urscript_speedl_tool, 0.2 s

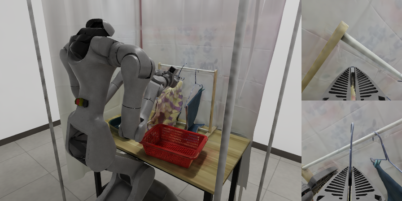R 187 345 1403, 48 10 87, 76 44 -47, 5. L 157 357 1527, 81 14 56, 52 -60 -60, 10. Camera 734, 0 34 94, 100 0 0

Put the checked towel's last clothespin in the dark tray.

speedl(in_tool([0.000, 0.000, 0.000, 0.00, 0.00, 0.00]), a=5) # right
rq_move(255) # right
speedl(in_tool([-0.028, -0.061, -0.098, 0.09, -0.15, 0.21]), a=5) # left
rq_move(251) # left
